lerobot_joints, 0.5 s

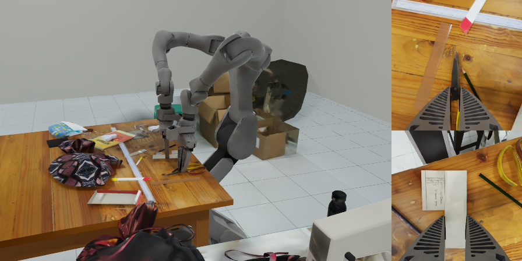R joints 18 -17 -124 -107 10 -9 57, 393 18 25, 0 1 -100, 27 96 1, 46. L joints -38 49 154 -134 -161 -4 49, 375 202 22, 14 3 -99, 18 -98 0, 19. Camera 872 1751 803, -32 -88 -34, -94 34 0
{"right_j1.pos": 18.3, "right_j2.pos": -17.3, "right_j3.pos": -123.9, "right_j4.pos": -107.1, "right_j5.pos": 9.7, "right_j6.pos": -9.4, "right_j7.pos": 57.1, "right_grip.pos": 38, "left_j1.pos": -38.4, "left_j2.pos": 49.1, "left_j3.pos": 154.4, "left_j4.pos": -134.1, "left_j5.pos": -160.6, "left_j6.pos": -3.7, "left_j7.pos": 48.5, "left_grip.pos": 16}

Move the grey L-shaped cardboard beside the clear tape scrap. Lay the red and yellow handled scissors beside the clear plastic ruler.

{"right_j1.pos": 17.9, "right_j2.pos": -17.1, "right_j3.pos": -124.2, "right_j4.pos": -106.6, "right_j5.pos": 9.1, "right_j6.pos": -8.7, "right_j7.pos": 56.9, "right_grip.pos": 33, "left_j1.pos": -37.6, "left_j2.pos": 48.7, "left_j3.pos": 154.0, "left_j4.pos": -133.8, "left_j5.pos": -161.0, "left_j6.pos": -4.1, "left_j7.pos": 48.4, "left_grip.pos": 10}
